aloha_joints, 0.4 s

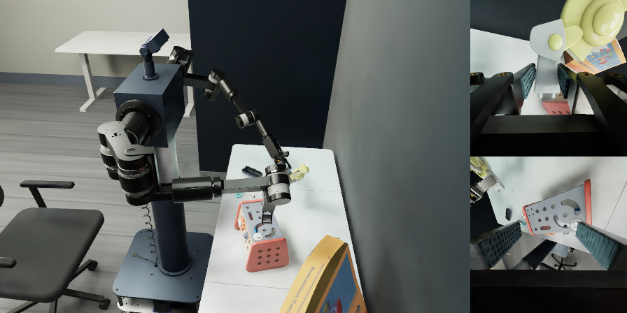R joints 0 35 -68 120 87 10, 481 -306 282, -6 49 -87, 3 -87 -49, 83. L joints 24 58 -88 -57 19 -58, 583 -11 201, 51 -69 -52, -37 -72 59, 35. Camera 478 -1311 1198, -9 82 -56, 99 11 0
[0.421, 1.017, -1.534, -0.995, 0.325, -1.010, 0.41, 0.002, 0.614, -1.180, 2.091, 1.520, 0.171, 0.98]

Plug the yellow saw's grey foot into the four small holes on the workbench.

[0.455, 0.973, -1.613, -0.930, 0.226, -1.066, 0.26, 0.002, 0.614, -1.180, 2.091, 1.520, 0.171, 1.00]
